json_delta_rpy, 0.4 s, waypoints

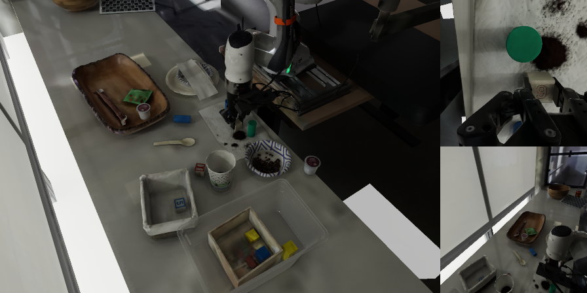R 323 184 22, 0 0 -100, 100 3 0, 30. Camera 805 874 871, -33 -56 -76, -86 51 0

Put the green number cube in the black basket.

{"arm": {"position": {"x": 40.9, "y": 21.8, "z": 72.1}, "rotation": {"roll": -1.1, "pitch": 0.3, "yaw": 5.3}, "grip": 0.00}}
